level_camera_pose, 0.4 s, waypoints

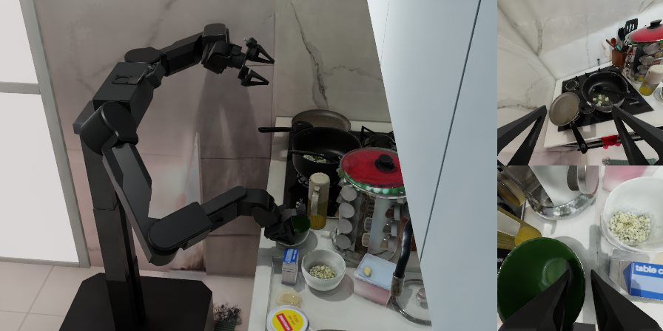R 127 1153 1302, 58 82 5, -11 14 -99, 33. L 66 832 1777, 93 35 -10, -21 31 -92, 99. Camera 1206, 0 56 83, 100 0 0
R532788576558582505489514401033 L516708694593535490479531408099

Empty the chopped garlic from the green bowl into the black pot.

R530777574558581505489514402034
